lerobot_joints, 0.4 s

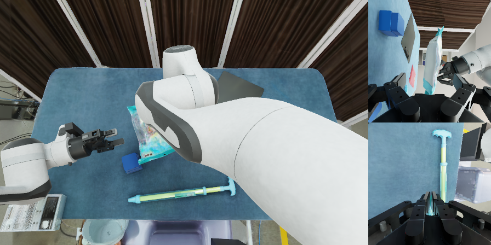R joints 19 14 7 -117 5 106 60, 412 -26 178, -44 -8 -89, -89 -13 45, 6. L joints 38 23 -8 -143 -78 92 28, 432 209 167, 34 -94 -3, 4 -1 100, 85. Camera 223 -23 831, 38 1 -92, 5 -100 1
{"right_j1.pos": 18.7, "right_j2.pos": 14.2, "right_j3.pos": 7.1, "right_j4.pos": -117.5, "right_j5.pos": 5.0, "right_j6.pos": 105.9, "right_j7.pos": 60.1, "right_grip.pos": 6, "left_j1.pos": 37.7, "left_j2.pos": 23.1, "left_j3.pos": -7.6, "left_j4.pos": -142.7, "left_j5.pos": -78.5, "left_j6.pos": 91.6, "left_j7.pos": 28.4, "left_grip.pos": 99}

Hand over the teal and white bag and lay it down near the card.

{"right_j1.pos": 18.7, "right_j2.pos": 14.2, "right_j3.pos": 7.1, "right_j4.pos": -117.5, "right_j5.pos": 5.0, "right_j6.pos": 105.9, "right_j7.pos": 60.1, "right_grip.pos": 0, "left_j1.pos": 37.1, "left_j2.pos": 23.6, "left_j3.pos": -9.0, "left_j4.pos": -143.0, "left_j5.pos": -82.5, "left_j6.pos": 91.9, "left_j7.pos": 30.9, "left_grip.pos": 100}
